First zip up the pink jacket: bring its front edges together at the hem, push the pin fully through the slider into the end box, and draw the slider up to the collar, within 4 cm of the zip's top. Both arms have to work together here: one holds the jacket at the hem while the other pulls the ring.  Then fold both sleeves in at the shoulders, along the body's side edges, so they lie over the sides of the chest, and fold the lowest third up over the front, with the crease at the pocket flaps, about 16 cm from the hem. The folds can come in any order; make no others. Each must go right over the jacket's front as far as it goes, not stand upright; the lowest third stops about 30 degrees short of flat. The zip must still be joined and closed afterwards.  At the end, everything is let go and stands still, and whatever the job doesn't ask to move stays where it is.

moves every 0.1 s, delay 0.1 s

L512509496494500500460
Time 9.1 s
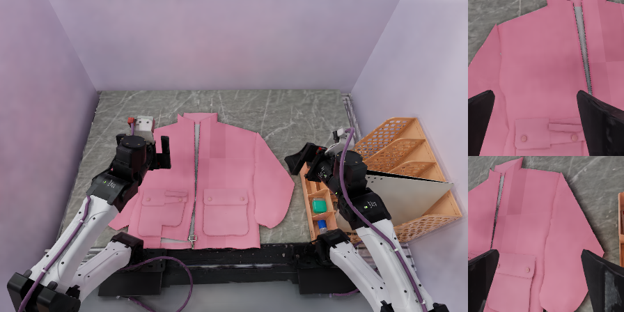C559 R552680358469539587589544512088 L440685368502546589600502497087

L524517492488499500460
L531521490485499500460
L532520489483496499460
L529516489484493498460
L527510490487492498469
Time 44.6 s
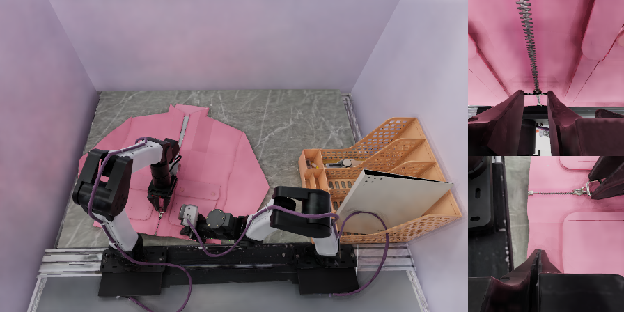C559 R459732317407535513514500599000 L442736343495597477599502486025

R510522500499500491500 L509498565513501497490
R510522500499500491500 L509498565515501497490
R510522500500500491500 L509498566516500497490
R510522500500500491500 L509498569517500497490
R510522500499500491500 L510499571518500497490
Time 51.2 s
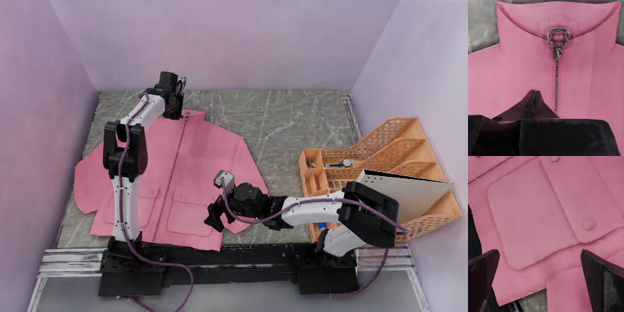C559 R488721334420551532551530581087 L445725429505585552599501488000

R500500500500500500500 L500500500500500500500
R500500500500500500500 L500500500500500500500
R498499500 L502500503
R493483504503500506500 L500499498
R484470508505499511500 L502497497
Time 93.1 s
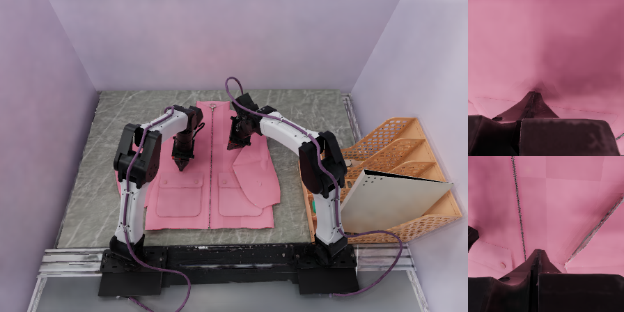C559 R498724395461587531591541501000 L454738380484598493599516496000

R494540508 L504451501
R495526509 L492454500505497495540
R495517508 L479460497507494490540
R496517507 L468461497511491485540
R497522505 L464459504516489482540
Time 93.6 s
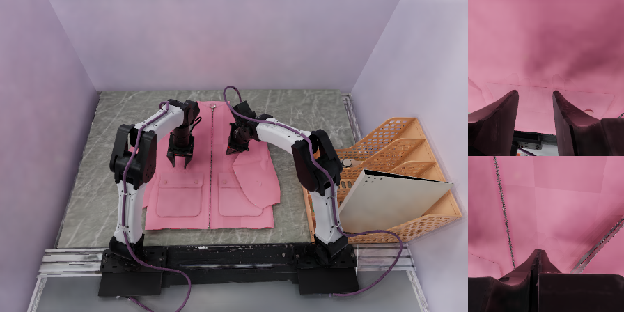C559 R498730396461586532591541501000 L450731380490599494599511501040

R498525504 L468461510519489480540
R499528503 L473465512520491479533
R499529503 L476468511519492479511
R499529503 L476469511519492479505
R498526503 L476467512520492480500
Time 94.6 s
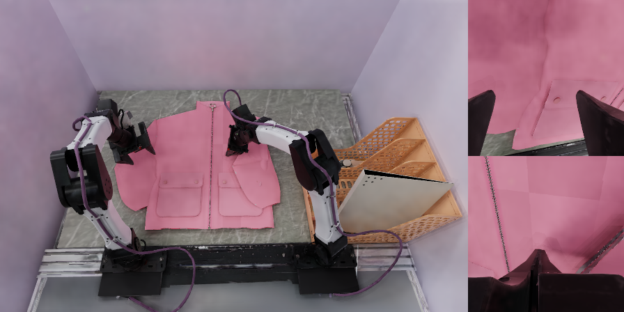C559 R498733396460586532591541501000 L419721384527591530587463532086

R499519503 L481478516519497485500
R499518503 L480481517519498486500
R499518503 L479487517518498485500
R499518503 L484489514515498486500
R499518503 L478494514514496486500
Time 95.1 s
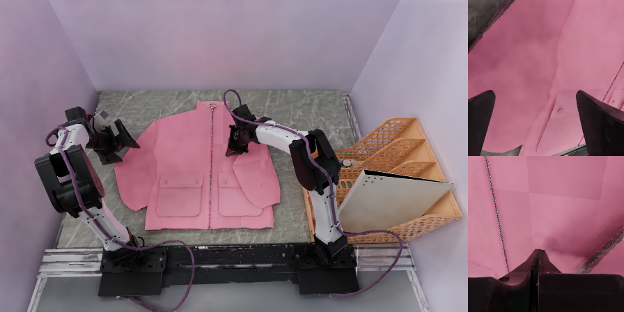C559 R498733396460586532591541501000 L406721388537580548576445533086

R499518503 L482494513514497486500
R499518503 L483492515515498487500
R499518503 L489490512512499490500
R499518503 L497493509510501493500
R499518503 L505494508508503495500
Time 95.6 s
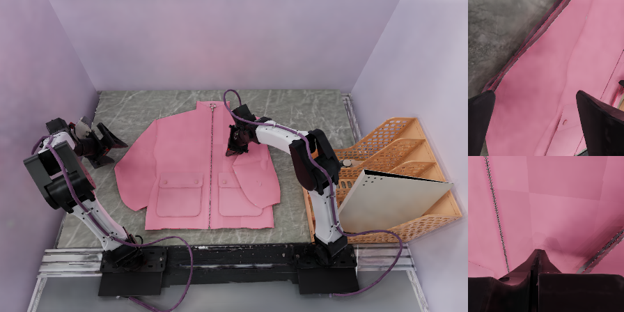C559 R498733396460586532591541501000 L398724391541571558567434534086

R499518503 L507498507507503496500
R499518503 L505500506506503497500
R499518503 L504498505505502497500
R499518503 L504496506506502498500
R499518503 L503495506506502498500
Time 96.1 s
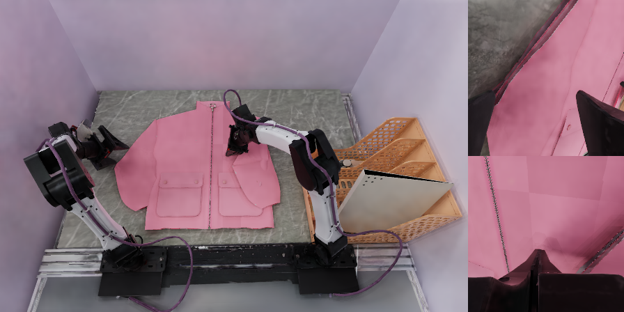C559 R498733396460586532591541501000 L398728391542569558566432532086

R499518503 L503496505505502498500
R499518503 L503495505505502497500
R499518503 L504492504505502497500
R499518503 L504489504505502497500
R499518503 L504487504505502498500
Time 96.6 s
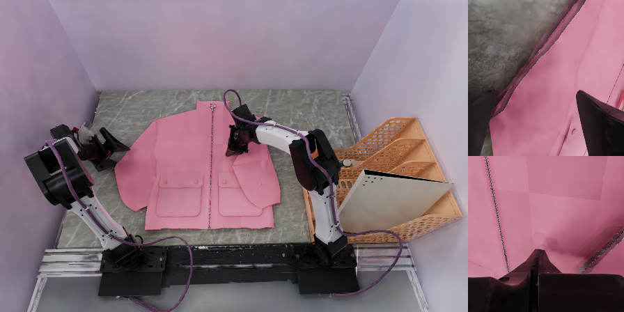C559 R498733396460586532591541501000 L398731391543569559566432532086

R499518503 L503487505505502498500
R499518503 L504487504504502498500
R498518503 L503488504504502498500
R499518503 L502489503503501499500
R499518503 L501490503
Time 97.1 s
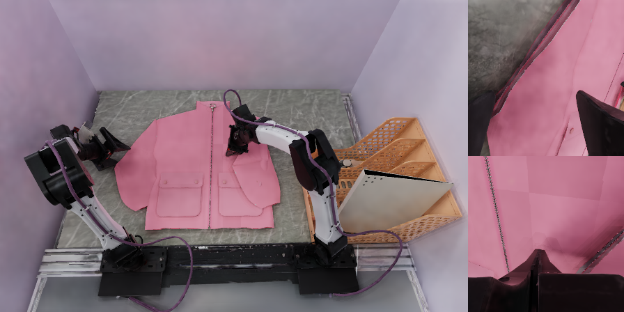C559 R498733396460586532591541501000 L399730392545566560565430529086

R499518503 L499492502
R499518503 L499492502
R499518503 L498493502
R499518503 L498493502
R499518503 L498493502
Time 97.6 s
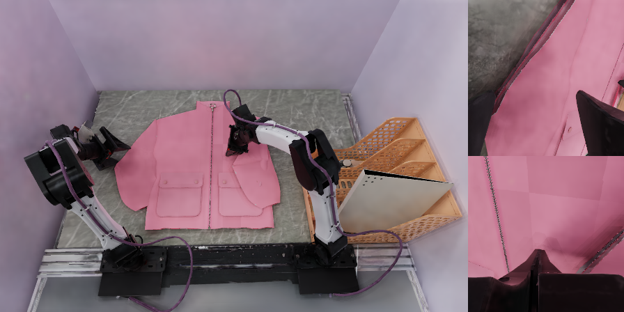C559 R498733396460586532591541501000 L399729392545566560565429528086

R499518503 L499495502
R499518503 L499497501
R499518503
R498518503
R499518503
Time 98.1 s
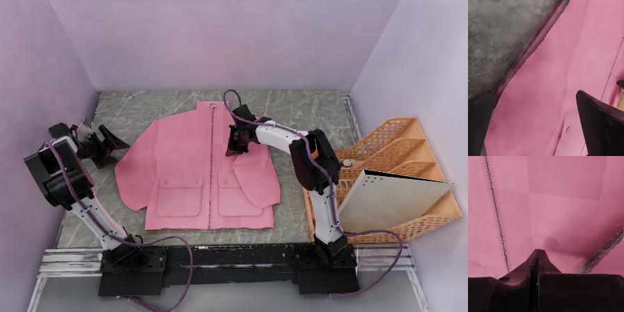C559 R498733396460586532591541501000 L399727392545565561565429528086

R499518503
R499518503
R499518503
R499518503
R499518503
R499518503
R499518503
R499518503 L499506500
R499518503 L498509499
R499518503 L498511499
R499518503 L498512499
R499518503 L498514499
R499518503 L498516499
R499518503 L499518498
R499518503 L499521498
R499518503 L500521497
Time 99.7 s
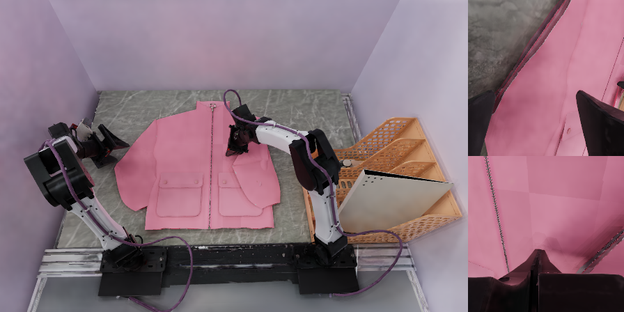C559 R498733396460586532591541501000 L398727393544565562566430526086

R499518503 L501521495
R499518503 L501519494497500498500
R499518503 L501518494497500498500
R499518503 L502518494497500498500
R499518503 L502518494497500498500
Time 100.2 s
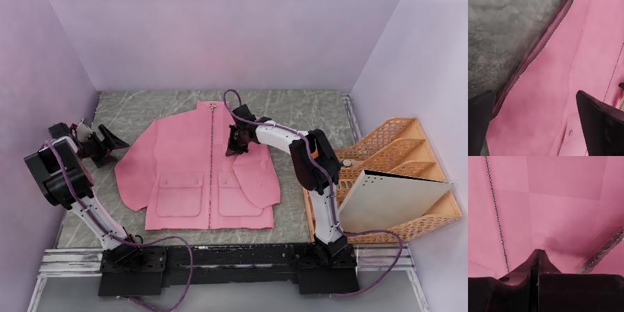C559 R498733396460586532591541501000 L398728394544565562566430526086

R499518503 L502516494
R499518503 L502511495
R499518503 L500505498
R499518503
R499518503
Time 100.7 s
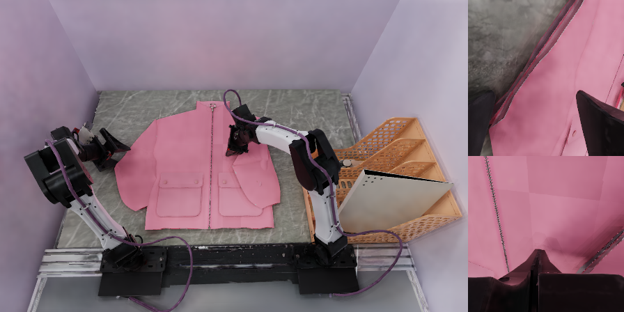C559 R498733396460586532591541501000 L399732392545565561564429528086

R499518503
R499518503
R498518503
R499518503
R499518503 L500497499
R499518503 L499492499
R499518503 L501494499
R499518503 L503495500
R499518503 L506496500
R499518503 L510497500
R499518503 L515497500
R499518503 L520498500
R499518503 L525498500
R499518503 L530498500497500499500
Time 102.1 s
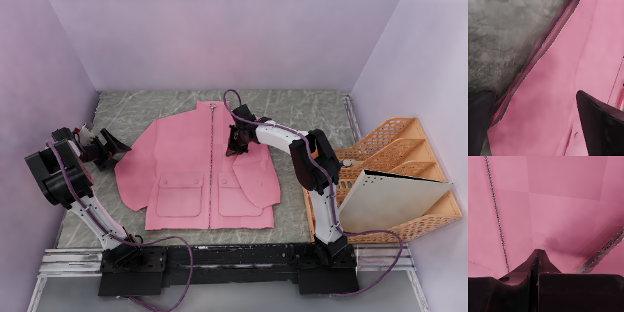C559 R498733396460586532591541501000 L401732393544564563567430525086

R499518503 L525495498496499498500
R499518503 L526491497495499496500
R499518503 L526483497494500494500
R499518503 L527475496494500493500
R499518503 L528463495495501492500
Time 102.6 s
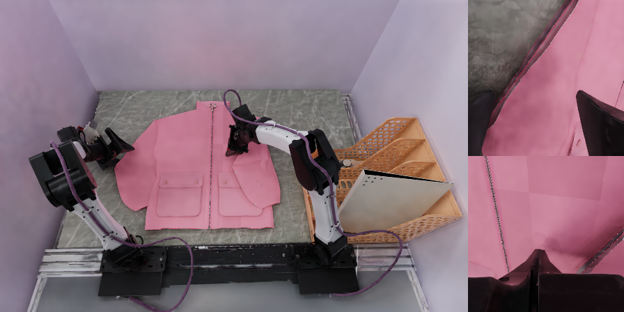C559 R498733396460586532591541501000 L401732394539566564571434526086

R499518503 L529451495496501491500
R499518503 L528453496496501490500
R499518503 L528462496496501489500
R499518503 L527475495495501489500
R499518503 L525481495495500489500
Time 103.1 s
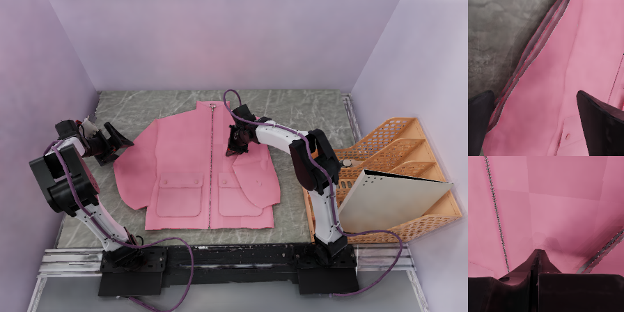C559 R498733396460586532591541501000 L403724394538567564572435525087

R499518503 L524481495495501489500
R499518503 L524481495496501489500
R499518503 L523482496496501490500
R499518503 L523484496496501490500
R499518503 L521486495497501491500
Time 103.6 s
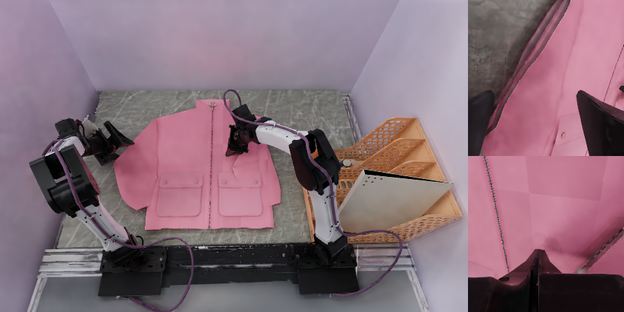C559 R498733396460586532591541501000 L404722394538566564571434526087

R499518503 L518491494496501491500
R499518503 L515494493496501492500
R499518503 L514495494496501493500
R499518503 L511497494497501494500
R499518503 L501498498
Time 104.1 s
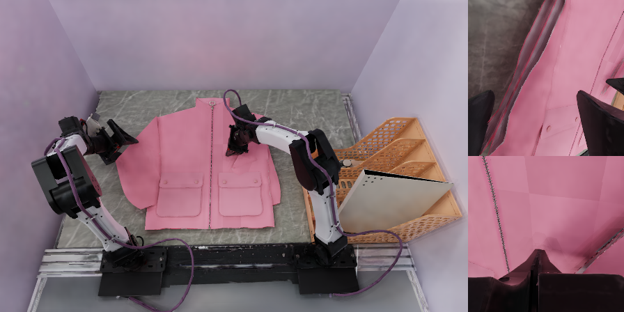C559 R498733396460586532591541501000 L409720393544565562566430527087

R499518503 L497500498
R499518503 L496502498
R499518503 L496503498
R499518503 L496503498
R499518503 L496503499
R499518503 L496503498
R499518503 L496503498
R499518503 L496503499
R499518503 L497503499
R499518503 L498503499
R499518503 L498502499
R499518503 L511492496499503501500
R499518503 L524482494499505502500
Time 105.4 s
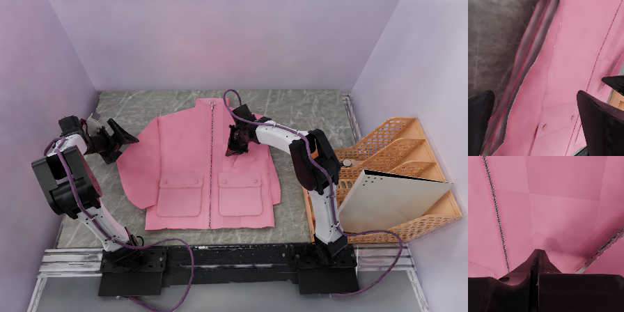C559 R497733396460586532591542501000 L410719393545565562565429527087

R499518503 L535472493499506504500
R499518502 L543465495498507508500
R499518502 L546467498497506511500
R499518502 L543472500496504513500
R500518501 L538480503495503516500
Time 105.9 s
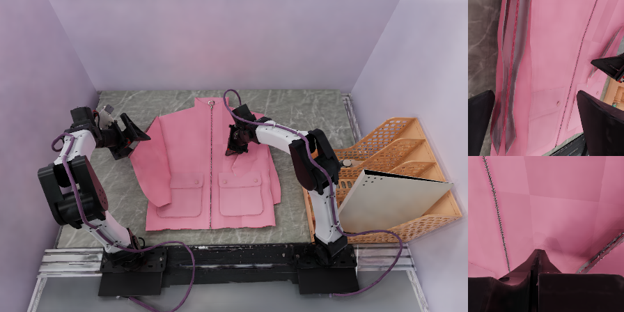C559 R497733396460585533591542502000 L427708389549569554571433521087

R500518501 L535484506496502519500
R500518500 L521486512501501517500
R500518500 L521487517505501515500
R501518500 L530491517506503512500
R501518500 L529492518506503509500
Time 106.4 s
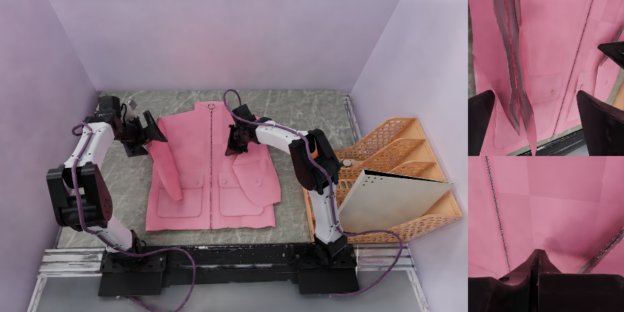C559 R497733396459585533591542502000 L437707387537582544583450523087

R501518500 L540497518507504504500
R501518500 L548503519507504498500
R500518500 L547505519507504495500
R500518500 L555515520506504492500
R500518500 L562523520506505488500
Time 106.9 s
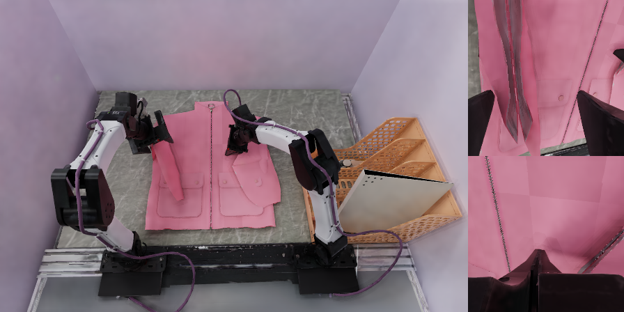C559 R497733396459585533591542502000 L440707387524586545590463522088

R500518500 L563524520506506486500
R500518500 L568520520505507484500
R500518499 L571512519505509479500
R500518499 L574507518505510476500
R500518499 L575503517505511473500
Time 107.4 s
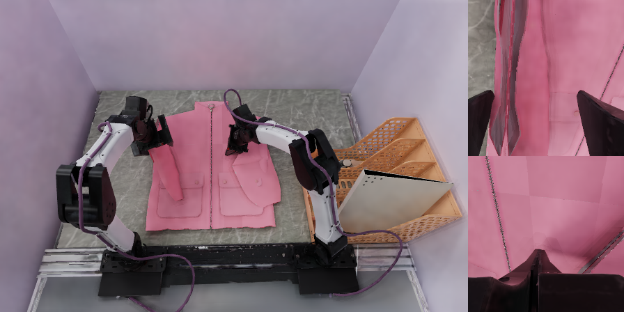C559 R497733397459585533590543502000 L438713388510589545593476527088

R500518499 L576501517506511472500
R500518499 L576501517506512472500
R500518499 L576500517506512472500
R500518499 L576500517506512471500
R500518499 L576500517506512471500
R500518499 L576500517506512471500
R500518499 L576500517506512471500
R500518499498500498500 L576500517506512471500
R500518499498500498500 L576500517506512471500
R500518499498500498500 L576500517506512471500
R500518499498500498500 L500500500500500500500
R500518499
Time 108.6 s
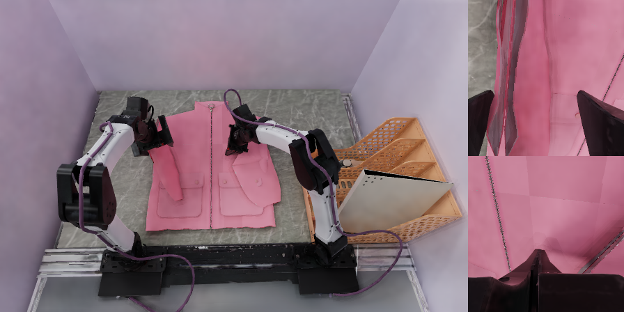C559 R497733397459585533590543502000 L438713388509589545593477527088

R500518499 L502500500
R500518499 L503498506503501499500
R500518499 L502496513506500500500
R500518499498499498500 L501495516507500500500
R500518499 L501495517508500501500
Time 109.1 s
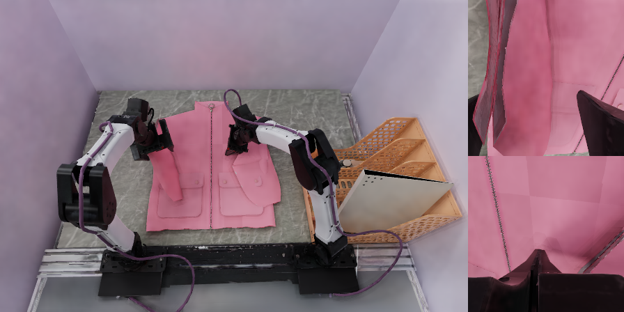C559 R497733397459585533590543502000 L439715384511592539593477528087

R500518499 L501494518508500501500
R500518499 L500495517508500501500
R500518499 L500495517508499500500
R500518499 L500495517508500500500
R500518499497500498500 L501495515507500500500
R501518498497500498500 L501496512506500500500
R501517497497500497500 L501497509504500500500
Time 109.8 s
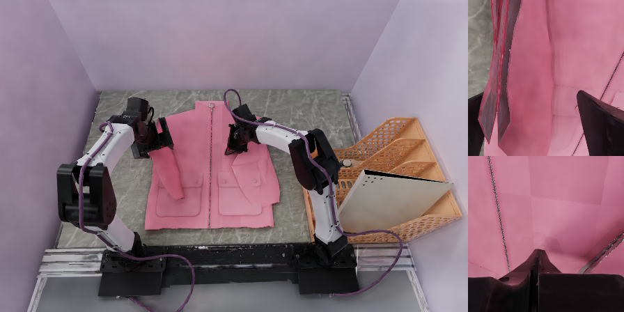C559 R496733397458585533590544502000 L438714386510590543593477527087

R502517497497500497500 L501498506
R503518496497500497500 L501498503
R503518496496500497500 L501499501
R503517496496500497500
R503517495496500497500
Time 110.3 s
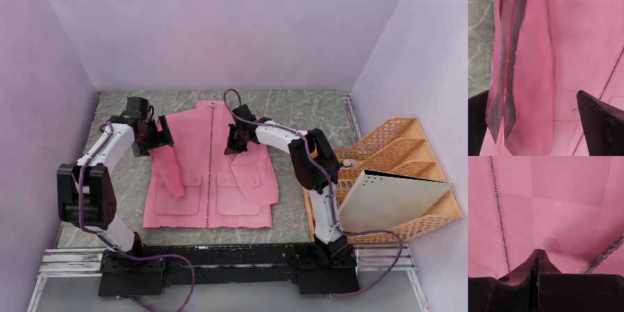C559 R496733398458584534590544503000 L438713388510589545593476527087

R503517495496500497500
R503517496496500496500 L493497502503500494500
R503517495496500497500 L485493505506500487500
R503517496496500497500 L478490507509501481500
R503517496496500497500 L475485509511502477500
R503517495496500497500 L472484506510504478500
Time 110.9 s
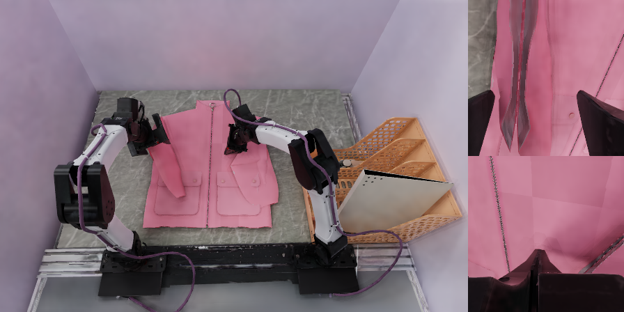C559 R496733398458584534590544503000 L433713392520583552588461528087

R503517495496500496500 L474484505508505478500
R503517495496500497500 L474488506505507479500
R503517495496500497500 L476493508502507481500
R503517495496500497500 L478495510501507483500
R503517495496500496500 L488495503500506488500
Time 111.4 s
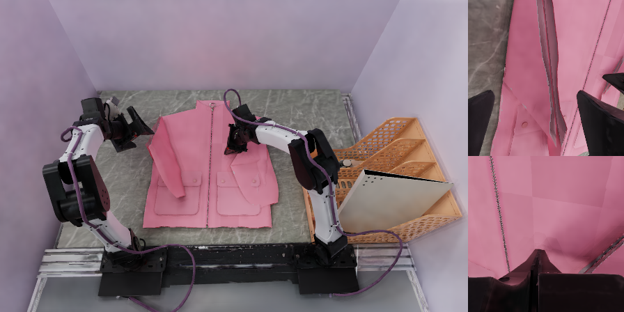C559 R496733398458584534590544503000 L421709398539571559577440522087

R503517495496500496500 L491493498499506490500
R503517495496500497500 L492493496498505491500
R504517496496500497500 L489495498497504491500
R503517496496500497500 L487498496496503491500
R503517495496500496500 L490500493495503491500
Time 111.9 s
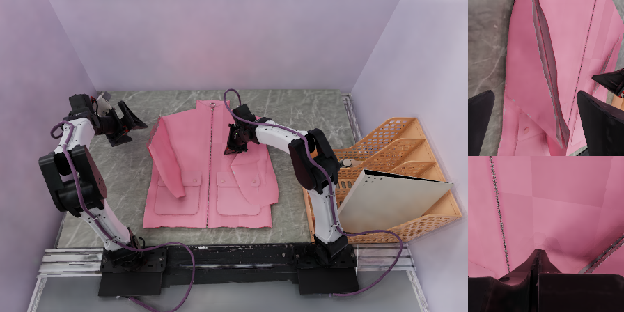C559 R496733398458584534590544503000 L417707402546565560572433517087

R503517495496500497500 L492499492495503492500
R503517495496500497500 L493498492496503492500
R503517495496500496500 L492497493496502492500
R503517495496500496500 L493498492496502493500
R503517496496500497500 L495499491495502494500
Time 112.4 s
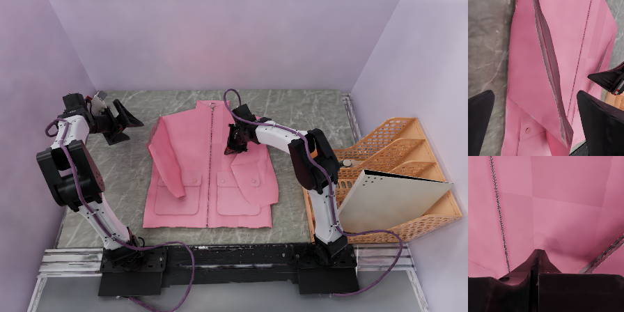C559 R496733398458584534590544503000 L414707404550562560569429516087

R503517495496500497500 L497499489495502495500
R503517495496500497500 L499499489495501496500
R503517495496500496500 L498499489495501496500
R503517495496500496500 L498499489495501496500
R503517495496500497500 L498499490496501496500
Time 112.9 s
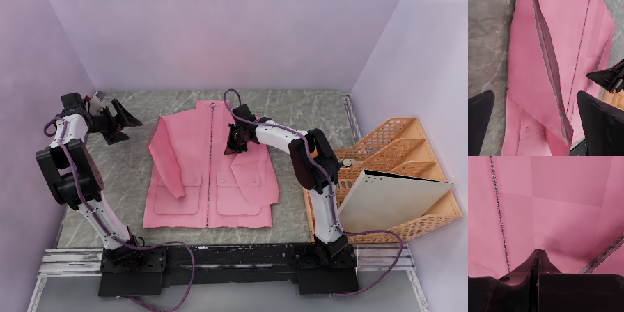C559 R496733398458584534590544503000 L414706404552562559568428515087

R503517496496500497500 L500501491496500497500
R503517496496500496500 L503503492496500497500
R503517495496500496500 L504502494497500498500
R503517495496500497500 L503502496
R503517496496500497500 L502502498
